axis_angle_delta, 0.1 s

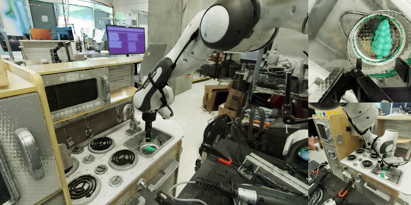R 692 -172 28, 4 0 -100, -68 74 -2, 52. Camera 191 367 529, 61 -70 -37, -75 -66 3

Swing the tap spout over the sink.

position: -0.4 1.6 3.6; rotation: 0.22 -0.50 -0.84 12.4; gripper: 5.2
